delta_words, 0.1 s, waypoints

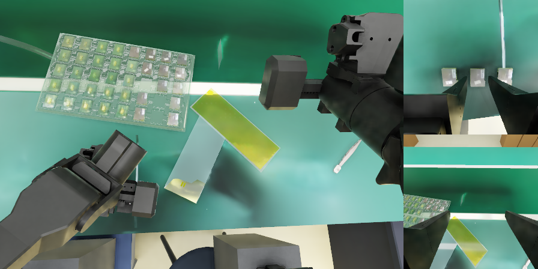R 198 318 201, -5 65 76, 100 1 5, 85. L -113 572 34, 1 99 11, 99 1 -12, 32. Camera 590, 12 95 27, 99 -12 0

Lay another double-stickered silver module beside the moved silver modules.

R up 1 tipaway 0 L right 10 up 29 away 30 tipaway 0 open 1
